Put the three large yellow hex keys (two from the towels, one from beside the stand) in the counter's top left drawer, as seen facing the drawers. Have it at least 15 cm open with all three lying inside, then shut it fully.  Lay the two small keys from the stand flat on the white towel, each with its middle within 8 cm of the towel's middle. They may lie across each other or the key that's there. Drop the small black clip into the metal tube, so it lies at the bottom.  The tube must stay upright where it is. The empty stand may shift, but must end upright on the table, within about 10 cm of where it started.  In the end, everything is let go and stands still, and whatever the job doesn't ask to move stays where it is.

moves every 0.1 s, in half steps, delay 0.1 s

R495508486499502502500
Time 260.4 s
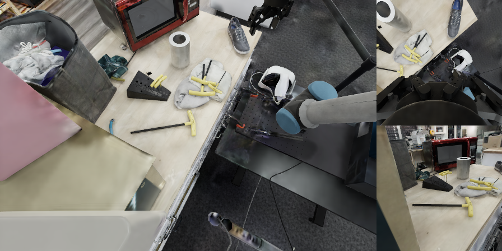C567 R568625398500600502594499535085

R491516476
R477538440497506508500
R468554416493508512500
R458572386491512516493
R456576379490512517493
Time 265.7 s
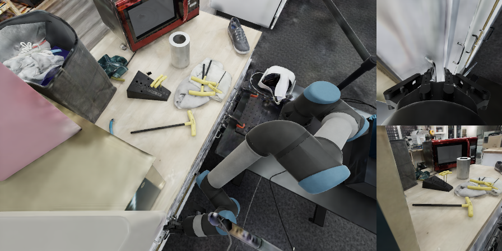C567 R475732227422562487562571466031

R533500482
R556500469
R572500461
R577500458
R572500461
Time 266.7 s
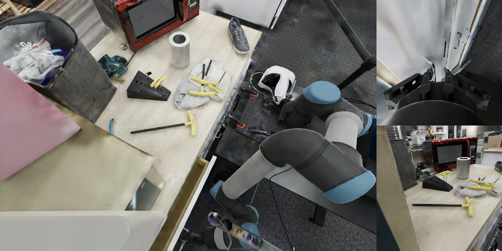C567 R495733217422562487562571466031

R552450524
R564458558
R569472584
R573480615498500499512
R572478624498500499512
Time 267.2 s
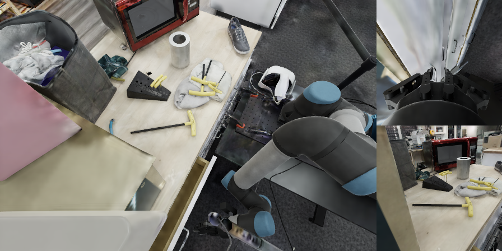C567 R509727229423562487562571466032

R564454628503508480528
R558436626508516459517
R547410620513524440533
R544404618514526435521
R520422613512526437523
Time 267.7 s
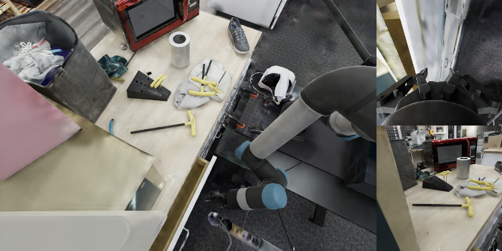C567 R524717257442582499576553463068

R500448610511526438510
R480482583508520456506
R476492555506514472500
R483498522502504491500
R490496510
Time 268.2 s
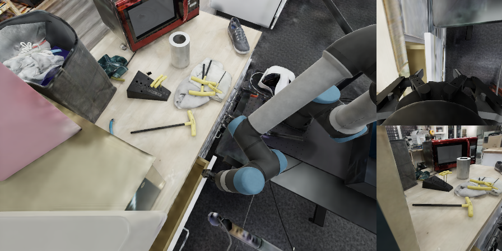C567 R524709276477596512585526454084

R496496502
R496496502
R496494502
R496494502
R496496502
hold
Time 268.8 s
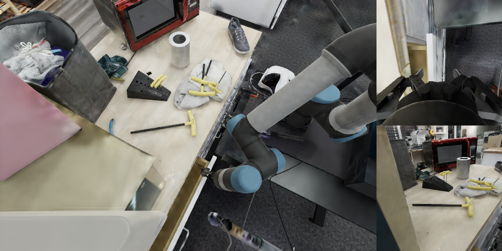C567 R523709276477597512585526454084

hold
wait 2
R496512502
R492524504
R484552508
R479572512
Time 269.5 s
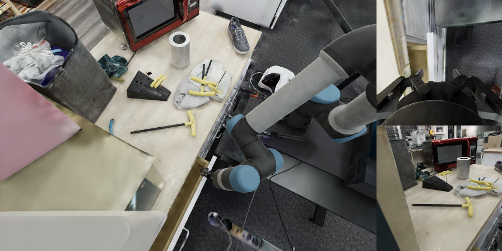C567 R522711277477597512585526454084

R484576511
R491564508
R507536500
R515520496
R528508489
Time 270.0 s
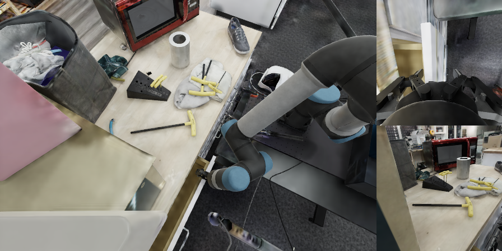C567 R519723278477596512585526454084

R532506484
R552506474
R564504468
R584504458
R593504453
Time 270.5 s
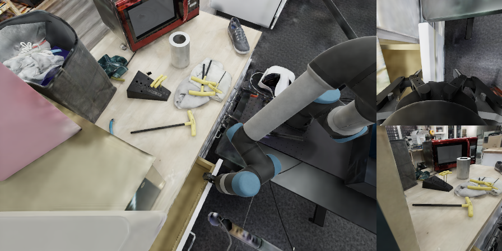C567 R526723274476596512585526454085

R598504449
R594504451
R581504458
R568502466
R547502478
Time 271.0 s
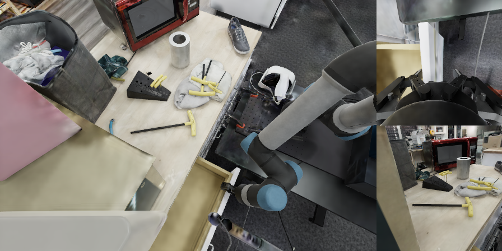C567 R546723263477597512585526454084

R534502485
R519502494
R511502498
R507502500
R506502499
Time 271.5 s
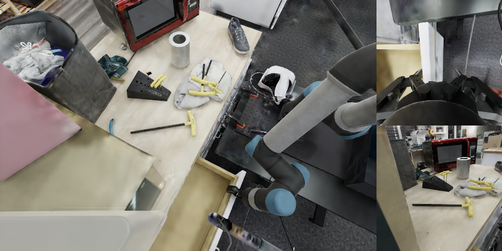C567 R551723261477597512585526454084

R506502499
R506502499
R504502501
R504502501
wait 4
R498488503
R495474504
R492438511500502500495
R489410514500502500495
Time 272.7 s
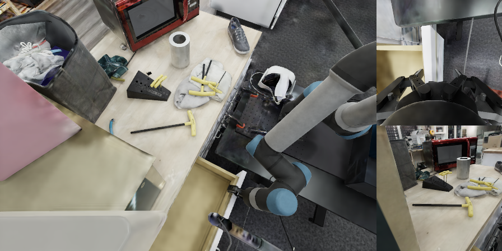C567 R552722261477597512585526454084

R475386536498508499490
R462384554497512498495
R438396579492524497490
R427408590491532496495
R414420601489538494489
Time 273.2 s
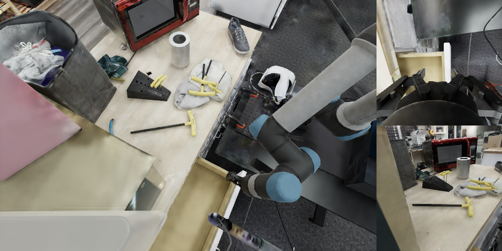C567 R545699272481597512580523445072

R413424602489540494495
R407434603491540496489
R406442605491540496494
R399454607491538496489
R398460609489538494495
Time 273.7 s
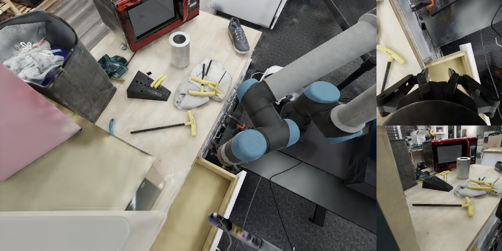C567 R526684295489599510561514422057

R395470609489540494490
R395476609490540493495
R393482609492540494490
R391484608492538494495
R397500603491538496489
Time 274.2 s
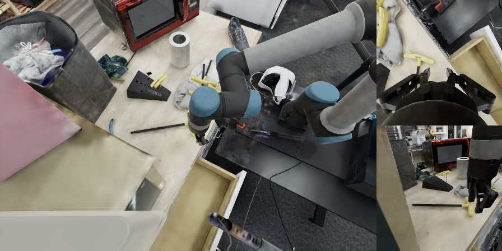C567 R506678316496600505539506408047

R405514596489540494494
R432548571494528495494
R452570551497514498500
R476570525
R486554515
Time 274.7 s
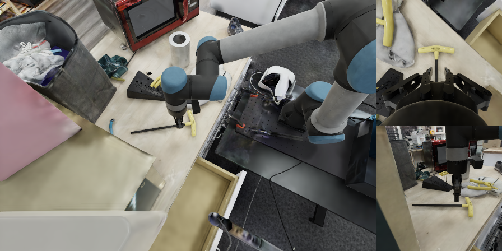C567 R488686335500600500516500401035

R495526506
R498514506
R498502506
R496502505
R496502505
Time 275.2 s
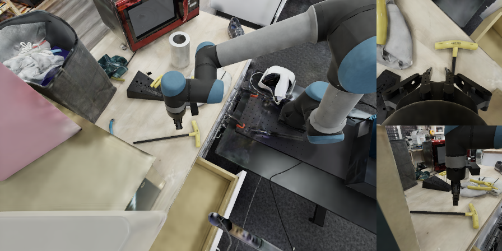C567 R487690335500600500516500401035

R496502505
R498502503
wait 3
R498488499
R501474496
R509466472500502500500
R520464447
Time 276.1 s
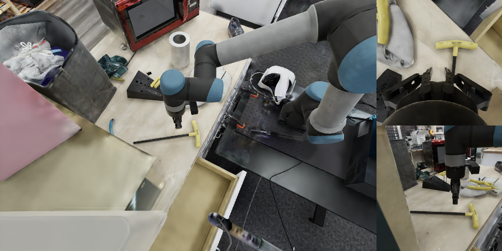C567 R487689335500600500516500401035

R526488429
R526508429500502500500
R518542453
R509558474
R505558494
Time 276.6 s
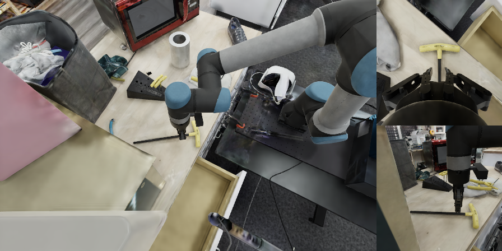C567 R491690324500600500514500401035

R502544494
R502522497
R502510497
R504502495500500500464
R504500495500500500464
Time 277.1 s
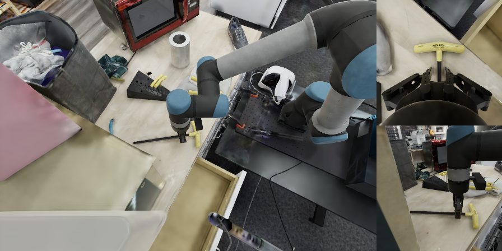C567 R491697324500600500514500401034

R502500497500500500467
R501500498500500500482
R501500498500500500488
R501500498500500500488
R501500498500500500488
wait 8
R500484500
R500468500
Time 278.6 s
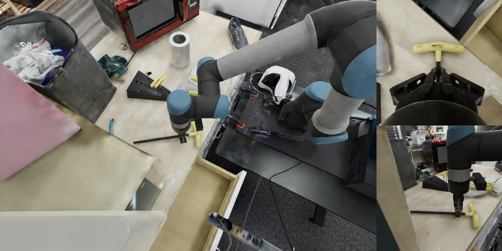C567 R491697323500600500514500401012

R513442502500494500490
R526426505500488500490
R550432510500458503490
R565452514500434503490
R579476514499414502490
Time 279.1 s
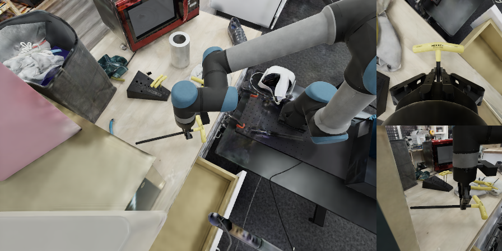C567 R498686324501600500529500404012

R582482511500414500490
R570492493500418500490
R558494476500424503490
R539504424499450502490
R534510385499472502490
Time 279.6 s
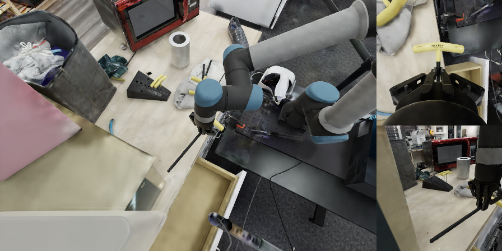C567 R514684321501600500579499439012

R516518349500490500490
R503518347502492501490
R491520346502494501490
R489522344499492502490
R489546364499494502490
